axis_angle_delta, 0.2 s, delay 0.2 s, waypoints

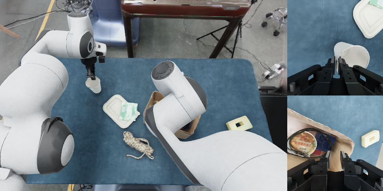R 468 -239 188, -7 -44 -90, 6 -90 44, 21. L 675 222 105, -26 5 -96, -96 -13 26, 7. Camera 252 -42 870, 39 -1 -92, 2 -100 1

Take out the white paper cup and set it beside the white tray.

right position: -0.3 -0.2 0.2; rotation: -0.12 0.90 0.42 0.2; gripper: 2.1
left position: 0.5 0.0 -1.5; rotation: 0.39 -0.64 0.66 2.1; gripper: 2.8
